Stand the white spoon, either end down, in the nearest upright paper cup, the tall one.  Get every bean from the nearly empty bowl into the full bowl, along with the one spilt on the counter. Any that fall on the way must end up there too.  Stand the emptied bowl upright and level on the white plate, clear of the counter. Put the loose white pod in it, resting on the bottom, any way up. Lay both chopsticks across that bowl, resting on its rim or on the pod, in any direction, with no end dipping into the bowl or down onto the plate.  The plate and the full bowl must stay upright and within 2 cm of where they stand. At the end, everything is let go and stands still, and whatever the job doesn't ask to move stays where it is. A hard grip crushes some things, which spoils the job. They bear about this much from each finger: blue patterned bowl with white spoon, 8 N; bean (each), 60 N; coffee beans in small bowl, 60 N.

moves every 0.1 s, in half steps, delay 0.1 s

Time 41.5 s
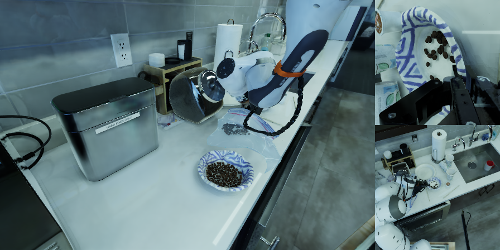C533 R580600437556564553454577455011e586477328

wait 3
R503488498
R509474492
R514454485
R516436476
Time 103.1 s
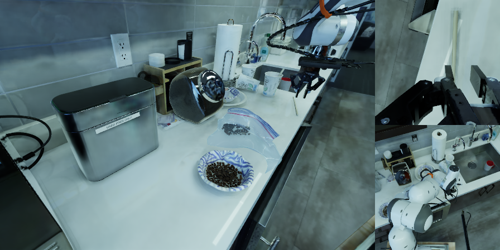C533 R633589441502600498408503540028e618466339

R498506489505496504500
R497500490503498505500
R493494492
R495492496
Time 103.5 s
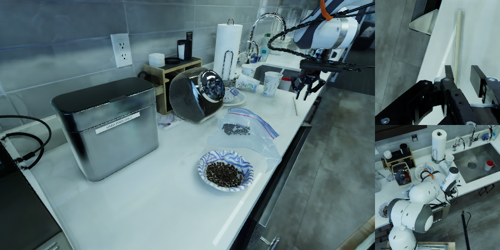C533 R633591440501600499408502538028e619466338

R497492499
hold
hold
R500504500
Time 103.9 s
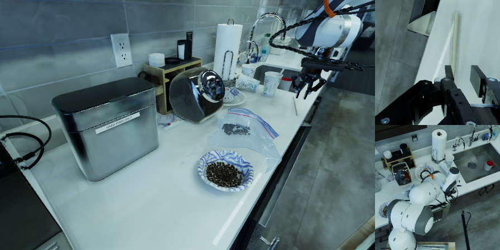C533 R632589440500600500408500538028e620464337

R500504500
R501504502
R501504502
R502504503
R502502503
R502502503
R502502503
R502502503
R502502503
R502502503
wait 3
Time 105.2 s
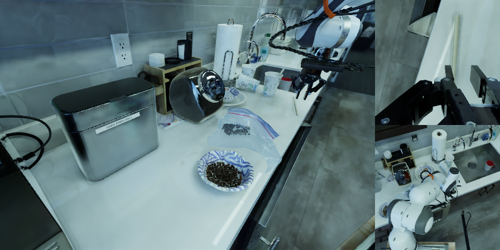C533 R632590440500600499408500538028e620465337

R500498504
hold
hold
hold
hold
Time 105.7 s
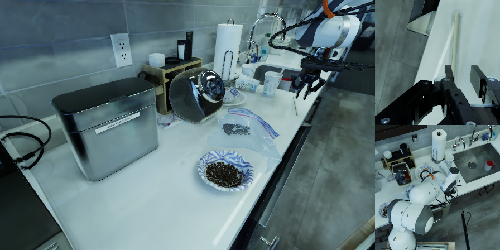C533 R632590440500600500408500538028e620465338

hold
R502512503
R506524510
R509538518
R510548524
R508548525
R504534523
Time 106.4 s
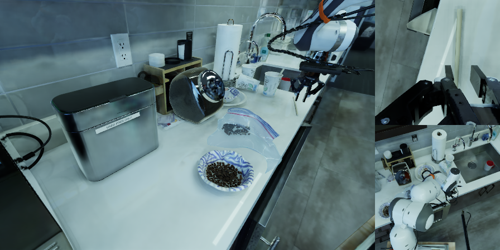C533 R634595442500600498408501540028e618468342

R502530520
R500524519
R499518514
R500518512
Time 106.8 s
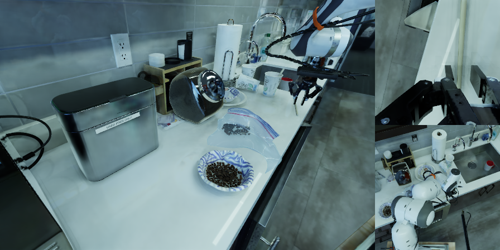C533 R634599443500600498408501540028e617471345

R499518510
R498514508
R498512508
R498510508
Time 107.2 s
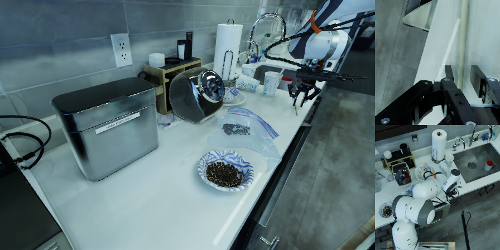C533 R635601444501600498408501540028e617472346

R500508507
R500508507
R499506505
R497506507
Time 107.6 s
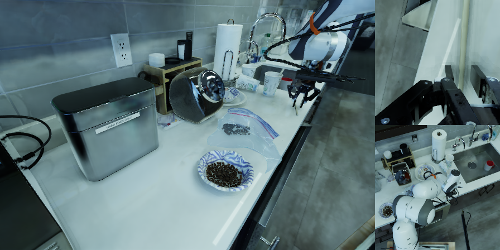C533 R635602444501600498408501540028e617473347

R497506507
R497506507
R499504505
R500502507
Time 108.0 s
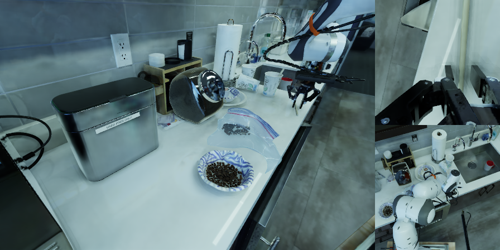C533 R635603444501600498408501540028e617473347

R500502507
R499502505
R499502503503500501472
R500500500502500499472
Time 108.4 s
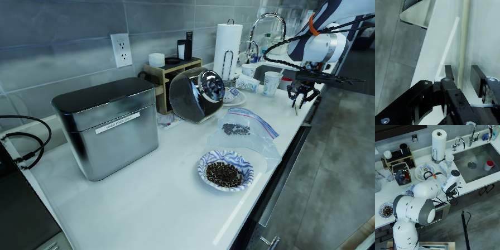C533 R634603445500600499408500539025e617473347

R499500498502500499475
R500500496500500500485
R500500496500500500495
R500500496500500500495
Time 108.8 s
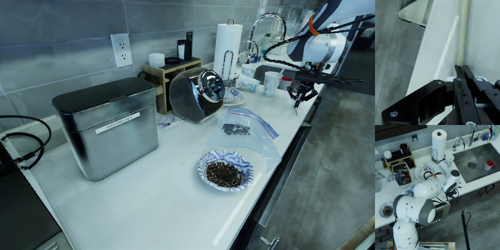C533 R634603445500600500408500539005e617473347

R500500496500500500495
R500500496
R500500496
R500500496
R500500496
R500500496
R500500496
R500500496
R499500494
R499500494
R499500494
R500500496
R500500496
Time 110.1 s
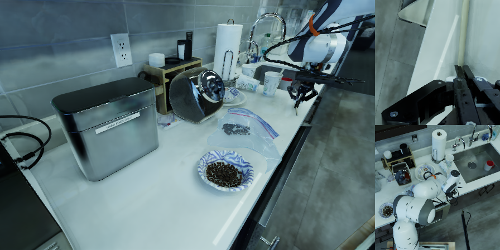C533 R634603445500600500408500539005e617473347

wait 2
R498482497
R499466498
R478432487499496498495
R459398478499494498495
R437400465497490499495
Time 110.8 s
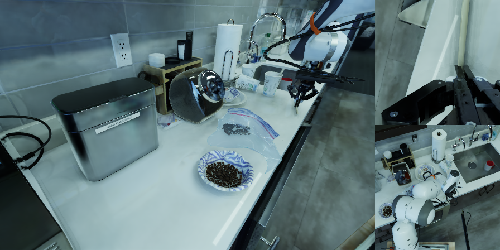C533 R633601444500600501407500537005e617471345

R423414453497490499495
R423434446497490499495
R448458456496494498495
R450464463496494498495
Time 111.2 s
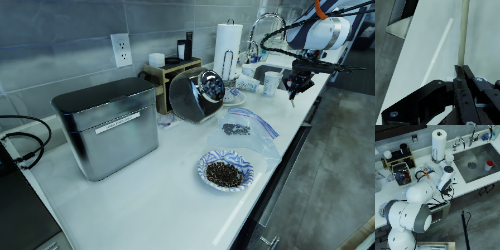C533 R621590439499600501405499530005e617464336

R446464469496492498495
R434460472498490497495
R445464479498494497495
R439464492498492497495
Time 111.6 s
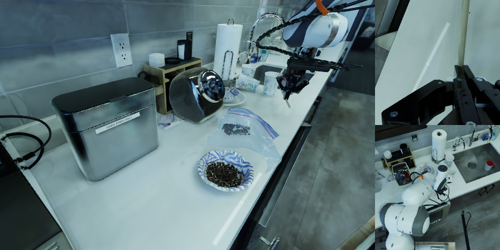C533 R611588434499600501403499524005e617462332

R435466504498490497495
R427466514497488495495
R444470520497492495495
R444472538497492495495
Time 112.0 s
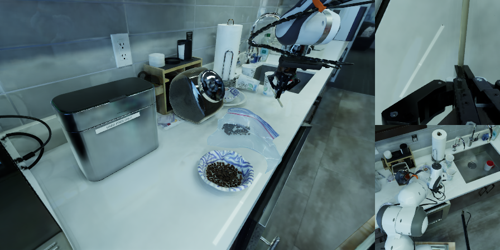C533 R598585432497600501401497515005e616461330

R444478555499490494495
R437484570498488492495
R452492564498490492495
R449498570498488492495
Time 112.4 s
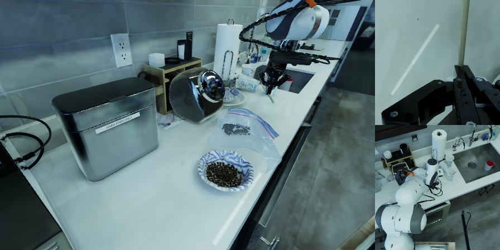C533 R588582437497600501400497509005e613463332

R446500577496486493495
R436498583497484495495
R448498573497488495495
R443500576496488498495
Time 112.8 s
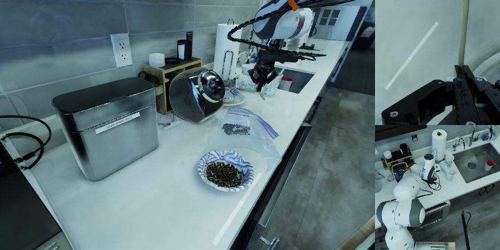C533 R581582443499600502400499503005e608468336

R440500578496488498495
R429498584496486498495
R443498572496488498495
R441506573496488498495
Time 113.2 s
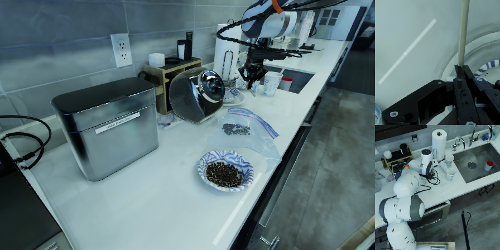C533 R572582450500600502400500496005e604474341

R443512572495488499495
R447514567495488499495
R463528555496492500495
R478536541
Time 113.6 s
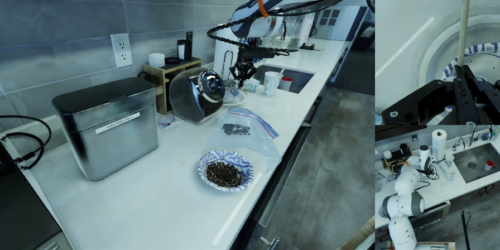C533 R564583457500600501401500489005e601481347

R488538531
R494532525
R491524524
R490518522
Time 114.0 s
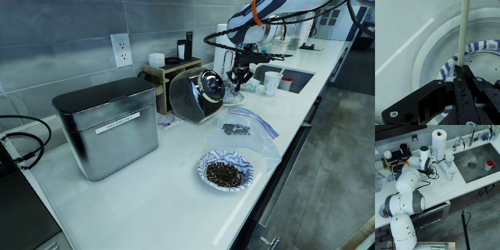C533 R563589459501600500401501488005e599486350

R488516523
R488516523
R488518523
R488518523
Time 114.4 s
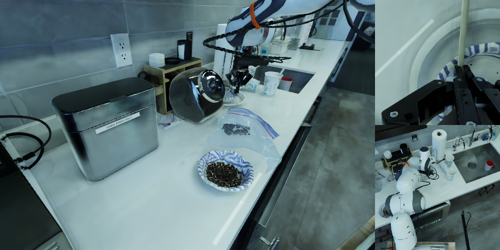C533 R562592458501600499401501488005e598487351

R489512525
R490506527
R492502526
R492500526
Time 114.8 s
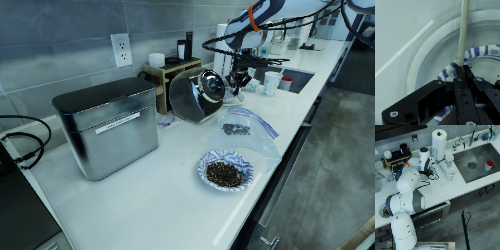C533 R562594458501600499401501488005e598489352

R492500526
R493500523
R494500517
R495498510
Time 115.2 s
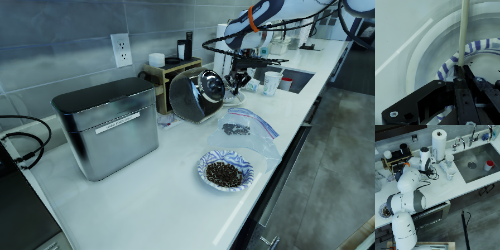C533 R562594460500600500401500488005e598490353

R495496503
R496496498
R499496494
R502496492
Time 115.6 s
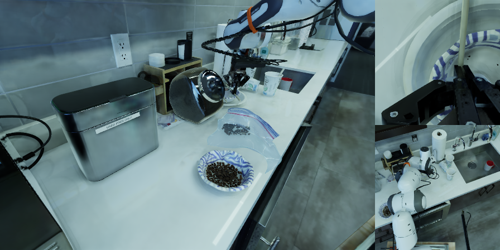C533 R561594462500600501401500488005e598491354

R503498493
R504498495
R504498495
R503498498
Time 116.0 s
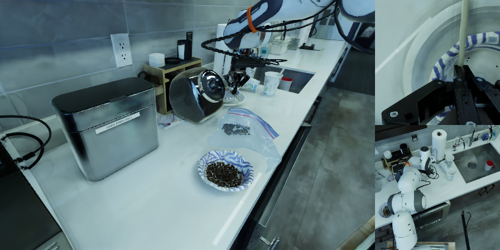C533 R561594462500600500401500488005e598491354

R503496498
R503496498
R501496497
R501496497
R501496497
R501496497
R501498497
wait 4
R501500497501500497514
R501500497501500497509
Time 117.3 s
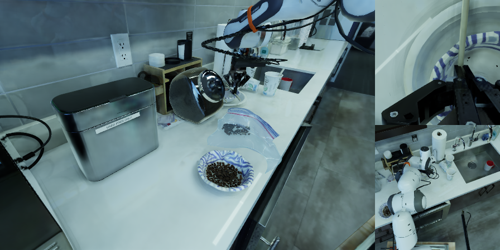C533 R561594462500600500401500488006e598491354

R501500497501500497508
hold
R503500498
R504500500
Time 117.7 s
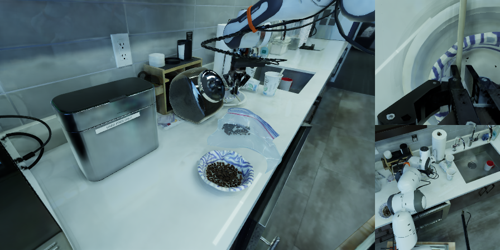C533 R560594461500600500401500488014e598491353

R506500499
R504502500
R504502500
hold
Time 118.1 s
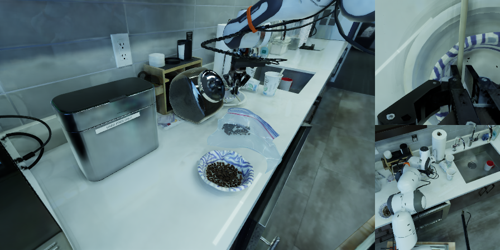C533 R561594461501600500401501488014e598491353

hold
R500482500
R500464500
R502436492
R505416485
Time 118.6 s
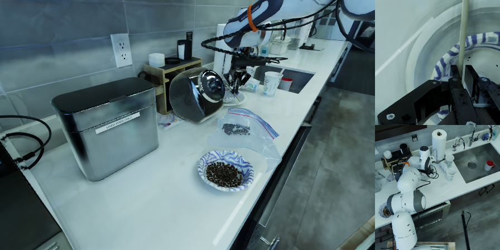C533 R561592461501600500401501488014e598490352

R517402455499500503540
R530396426499500503540
R542396400498500501540
R548398382498500501540
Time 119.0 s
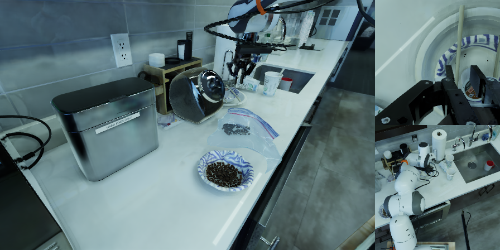C533 R564578457501600501401501488032e601481347

R540418392498500504540
R530438410498500504540
R519466442499500503533
R509486469501500502524
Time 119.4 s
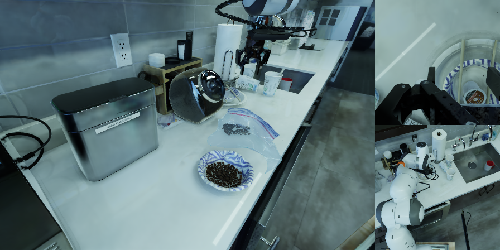C533 R569564443501600500401501489069e608467335

R503500489501500502514
R498504501503498501505
R496502509
R494500513
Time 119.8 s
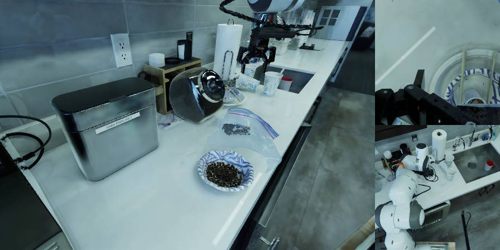C533 R571564439501600498401501489088e610464332

R493498516
R494498513
R497500511
R500500507
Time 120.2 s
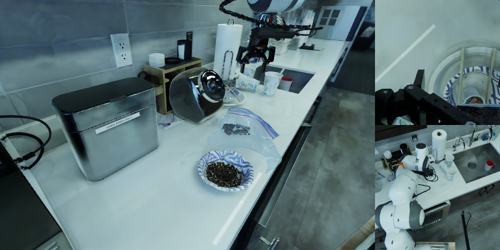C533 R570563440500600500401500488088e610464332

R499502505
hold
hold
hold
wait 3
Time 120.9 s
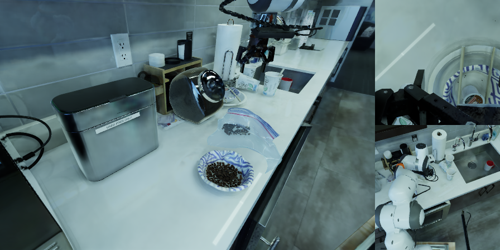C533 R570563440500600500401500488088e610464332

hold
hold
hold
hold
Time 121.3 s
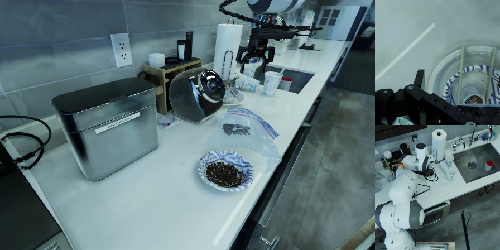C533 R570564441501600500401501488088e610464332

hold
hold
hold
hold
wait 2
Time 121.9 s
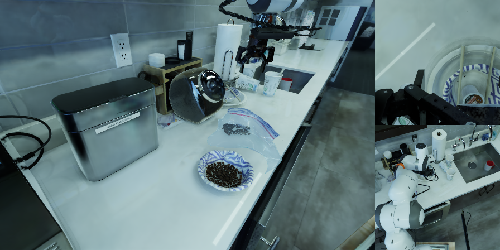C533 R570564441501600500401501488088e610465332

hold
hold
hold
hold
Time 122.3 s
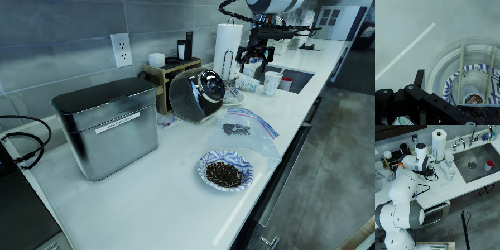C533 R570564441501600500401501488088e610465332

hold
hold
hold
hold
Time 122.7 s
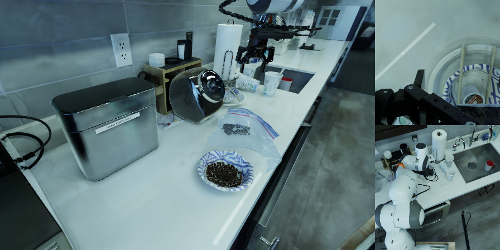C533 R570564441501600500401501488088e610465332

hold
hold
hold
hold
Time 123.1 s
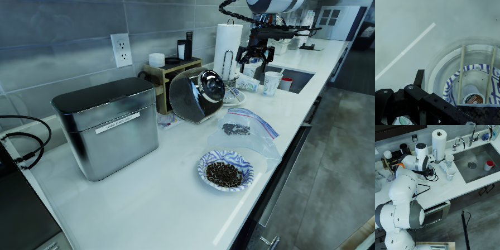C533 R570564441501600500401501488088e610465332

done
